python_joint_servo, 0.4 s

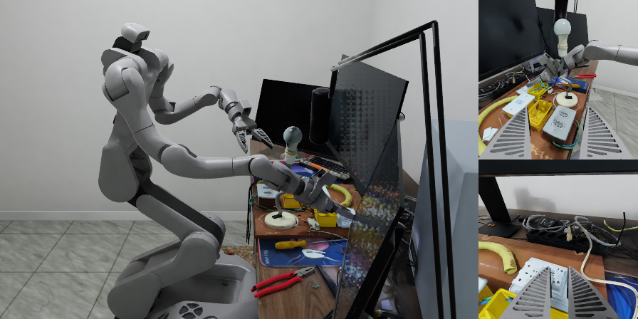R joints -43 -10 -11 -69 4 -35 21, 638 -128 53, 76 35 -54, 40 -91 -2, 30. L joints 92 32 -15 -142 -19 46 -51, 292 77 217, 50 -76 -42, -84 -55 -1, 104. Base. Camera 432 -1535 760, -13 93 -34, 99 13 0
right.servo_j([-0.756, -0.179, -0.196, -1.206, 0.068, -0.620, 0.370])
right.gripper.move(0.030)
left.servo_j([1.610, 0.565, -0.265, -2.481, -0.329, 0.803, -0.893])
left.gripper.move(0.104)
base.move(0.000, 0.000, 0.000)

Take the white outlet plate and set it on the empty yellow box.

right.servo_j([-0.756, -0.179, -0.192, -1.203, 0.069, -0.614, 0.374])
right.gripper.move(0.015)
base.move(0.000, 0.000, 0.001)
